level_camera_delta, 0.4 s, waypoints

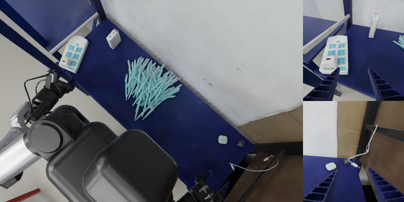R 314 982 -153, 78 9 62, 62 -22 -75, 69. L -414 1013 337, 33 44 84, 93 0 -36, 64. Camera 1126, 0 98 19, 100 0 0

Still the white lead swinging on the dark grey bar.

done
